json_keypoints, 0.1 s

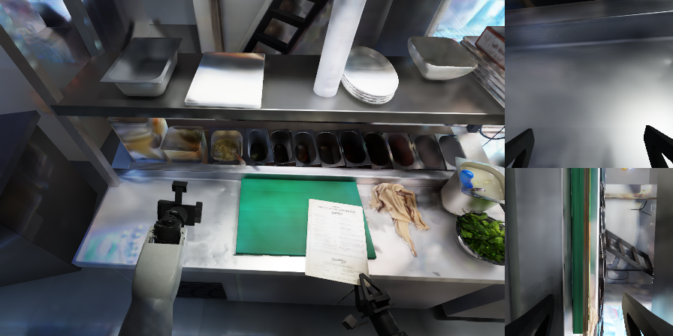R 373 -263 21, 96 29 0, 0 0 100, 55. L 599 295 88, 77 7 -63, -2 -99 -14, 89. Camera 158 60 821, 63 0 -77, 0 -100 0
{"right": {"points": [258.0, -297.9, 20.4, 373.0, -263.3, -17.0, 372.9, -263.5, 58.2]}, "left": {"points": [506.4, 286.2, 163.1, 598.5, 240.9, 80.3, 600.4, 349.3, 95.3]}}

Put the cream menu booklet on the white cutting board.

{"right": {"points": [258.0, -297.9, 20.2, 373.0, -263.2, -17.6, 372.9, -263.3, 58.3]}, "left": {"points": [508.3, 285.2, 164.1, 600.4, 240.0, 81.2, 602.1, 348.4, 96.3]}}
